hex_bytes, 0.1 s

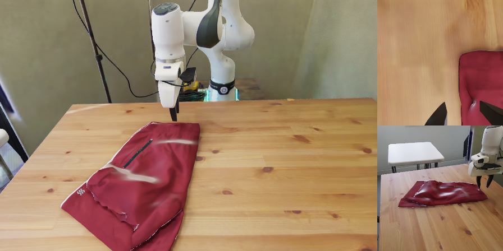R -61 450 715, 1 100 1, -11 1 -99, 50. Camera 488, -2 57 82, 100 4 0

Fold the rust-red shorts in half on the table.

800800800800800800671
